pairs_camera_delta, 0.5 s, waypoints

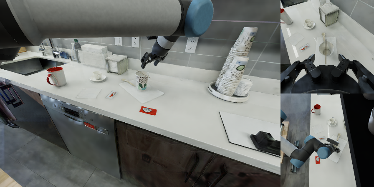R 50 -156 630, -37 44 82, 80 -30 52, 85. Camera 385, 3 -85 -53

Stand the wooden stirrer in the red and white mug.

position x=-1 y=+18 z=+4 rotation rx=+0.2 ry=+0.0 rz=+0.2 grip=-41
